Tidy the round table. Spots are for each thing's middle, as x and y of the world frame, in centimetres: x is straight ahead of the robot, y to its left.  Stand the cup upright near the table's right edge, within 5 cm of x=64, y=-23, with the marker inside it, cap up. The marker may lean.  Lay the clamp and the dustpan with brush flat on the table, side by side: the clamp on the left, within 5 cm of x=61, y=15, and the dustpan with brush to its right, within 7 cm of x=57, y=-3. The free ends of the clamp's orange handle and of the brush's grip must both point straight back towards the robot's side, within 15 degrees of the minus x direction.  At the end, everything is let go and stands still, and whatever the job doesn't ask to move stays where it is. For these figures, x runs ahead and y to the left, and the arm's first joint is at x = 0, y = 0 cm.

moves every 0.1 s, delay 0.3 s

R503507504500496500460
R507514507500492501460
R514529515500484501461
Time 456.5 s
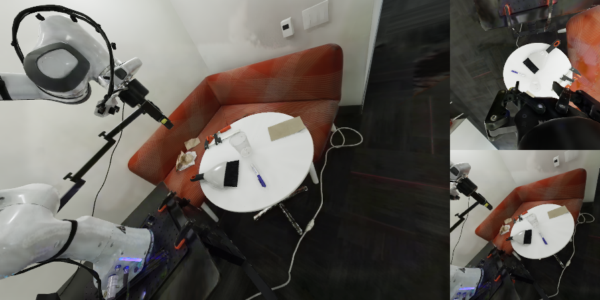C540 R417552358516598490444517581087e332444281

R520542521500478502471
R527555526500472503482
R532563529499468503492
R535567532499466503500
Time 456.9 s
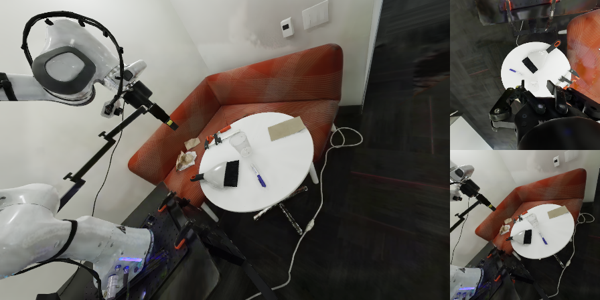C540 R418556360516598492437516576058e336444283

R537567536498465503500
R539566539498464503500
R541566540498464503500
R541564538498466502500
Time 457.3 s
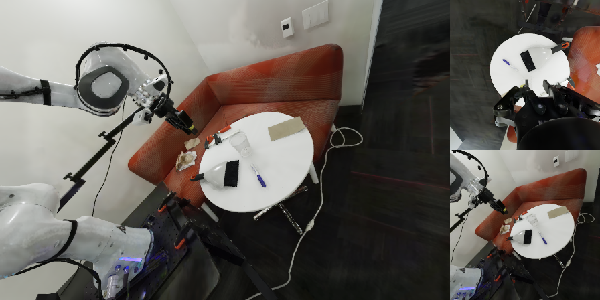C540 R425574366514599497417514554044e349445294

R541561536498467502500
R537553531498472501500
R534545528499475501500
R528533524499481500500
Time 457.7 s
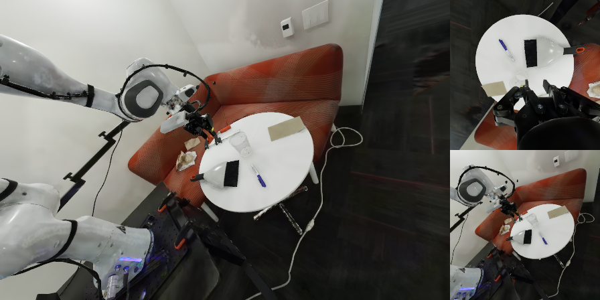C540 R433592376511599499403511522044e367452308

R523524520500485500500
R517513515500490499500
R513505511501494499500
R510500508501496499500
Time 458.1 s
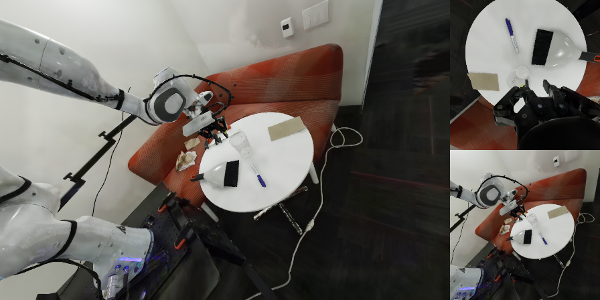C540 R439606382509600499400509500044e379461316

R509498506501497499500
R508498505
R507498504
R506499503
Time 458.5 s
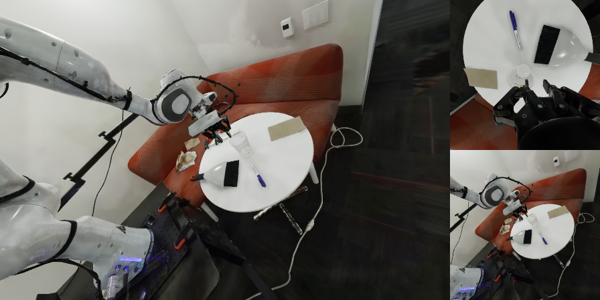C540 R441609384509600500401509495044e382464318

R504500502
R502501501
hold
hold
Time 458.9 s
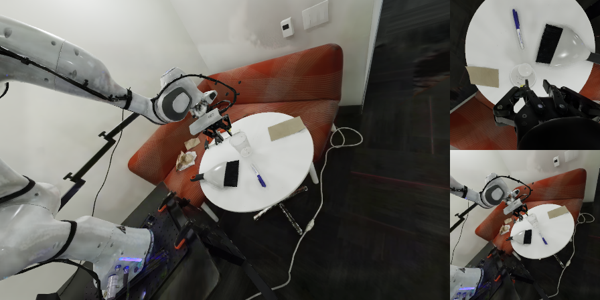C540 R443608385510600500401510493044e382465318

hold
hold
hold
R499509500
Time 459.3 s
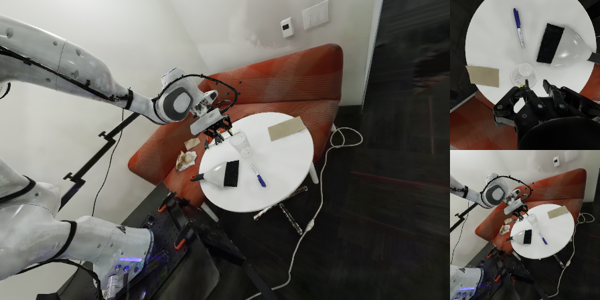C540 R443608385510600501401510492044e383465318

R499518500
R498530500
R498538500
R500532499
R502526500
R502521501500503498500
R503512502500503498500
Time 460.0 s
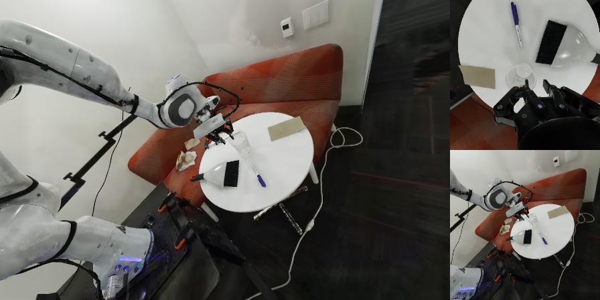C540 R442615385509600501401509491044e386468320

R502507502499502498500
R502502501499502498500
R502500501499502498500
R502499500499503498500
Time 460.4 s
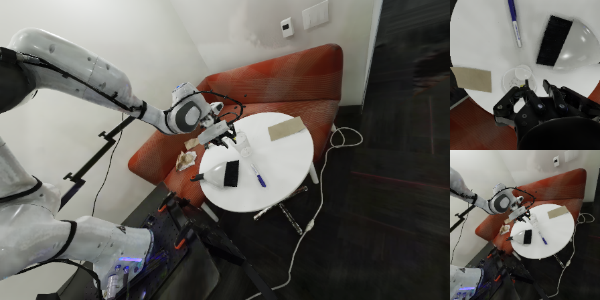C540 R442622385508600502401509491044e389472322

R502500499499503498500
R501500500499502499460
R500500500500501499460
R500499500500501500460
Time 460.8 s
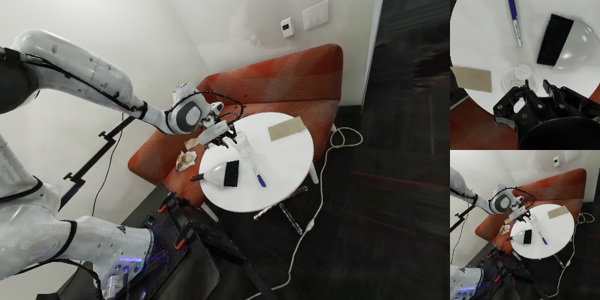C540 R442622385509600501401509491044e389473323

R501499499500501500469
R500499499500500500480
R500499499500500500490
R499499500500500500494
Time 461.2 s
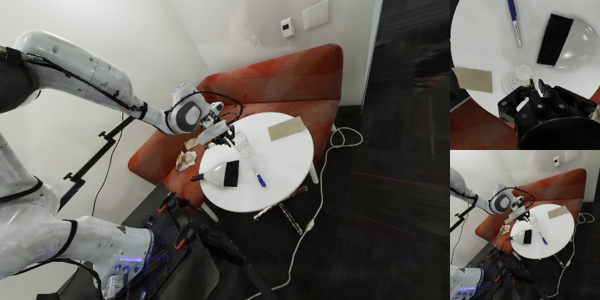C540 R442622385510599501401510493015e388473324

R499499500500500500495
R499500500500500500495
R499500500
R499499500
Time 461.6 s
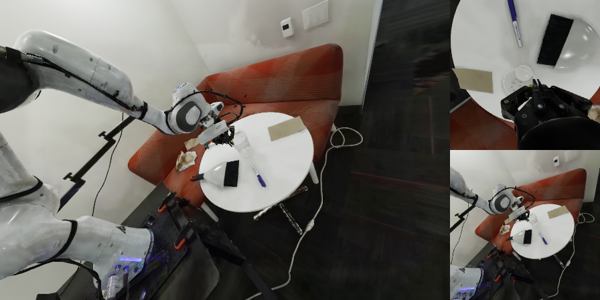C540 R442622385510599501401510493005e388472324

R499499499
R500500499
R500489499
R500479499
R500472499
R498468498
R495475495
R492483493
R491490492499500503495
R491495491499500503495
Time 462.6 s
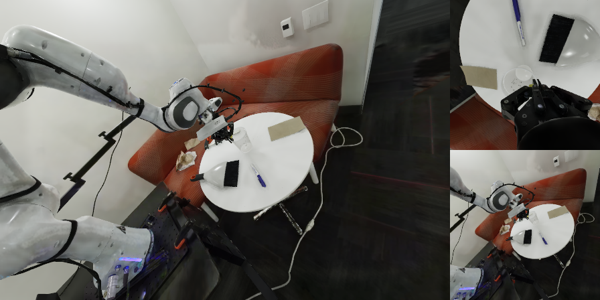C540 R444617387512599502401513493005e386470322

R493496493499500503495
R496497495
R498497498
hold
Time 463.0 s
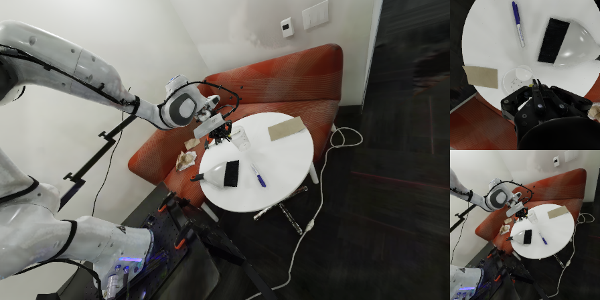C540 R443614386512599501401512493005e385468321

hold
hold
hold
hold
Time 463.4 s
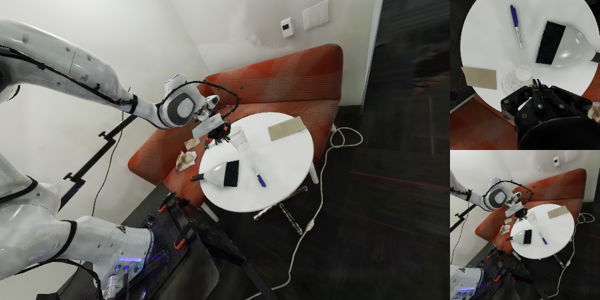C540 R442613384510600500401510493005e384467320

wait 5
R508501495
R516501489
R532500477
R545499468
R556499461
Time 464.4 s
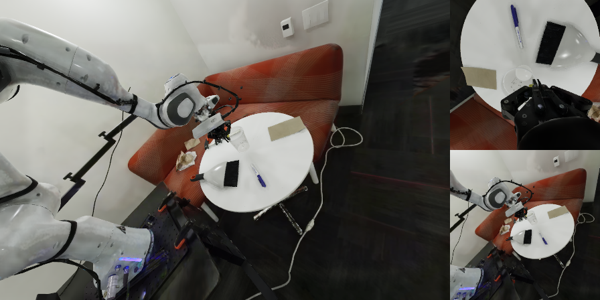C540 R443613384510600500401510493005e385467319

R562499458
R562500460
R560502464
R555505470
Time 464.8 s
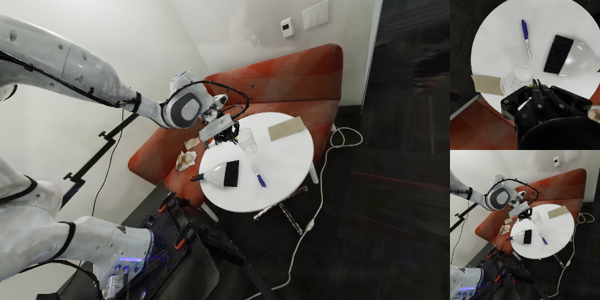C540 R454612373510599500401510493005e388467315

R551507474
R546510479
R542513482
R536519487
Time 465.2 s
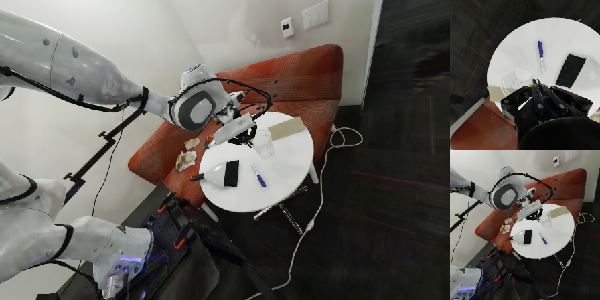C540 R471610359511599500401511493005e394469308

R531524490
R522528497
R516531501
R512527505
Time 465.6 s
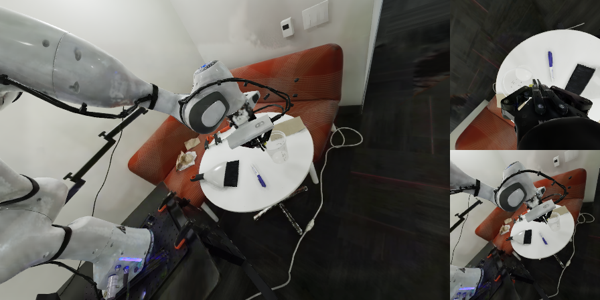C540 R483612350510599500401510493005e399473305

R511523506
R511516506
R511511506
R511508506
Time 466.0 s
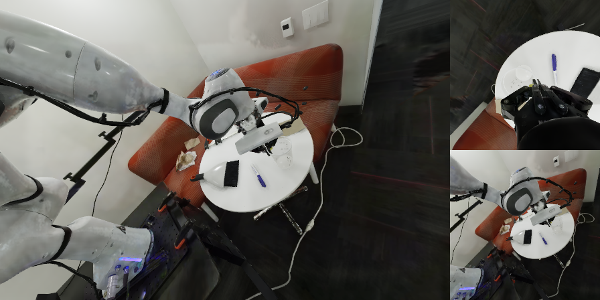C540 R484618349508600500401508493005e403477305

R511507505
R509506504
R506505503
R504503501500499499532
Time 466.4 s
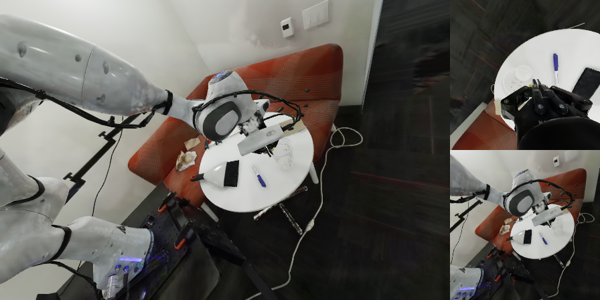C540 R485620350508600500401508493005e404478305

R502501500499499499532
R501499499499500499531
R500499499499500500520
R499499499500501500510
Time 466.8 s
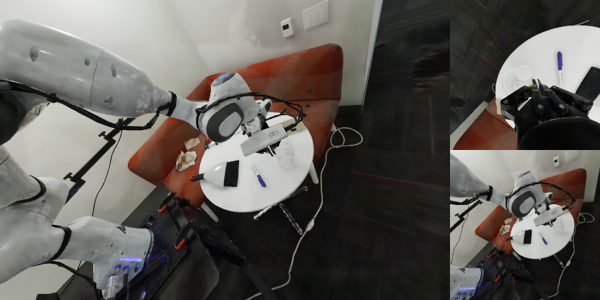C540 R486622351509600501401510493012e405480305

R499499498
R499499498
R498499498
R498499499
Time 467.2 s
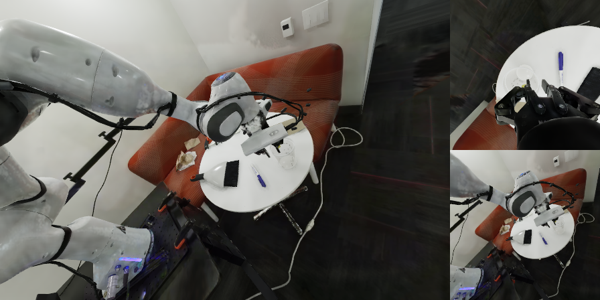C540 R487622351510599501401510492037e405481305

R498499500
R498499500
R498499500
R498499500
R498499500
R498499500
R498499500
R498499500
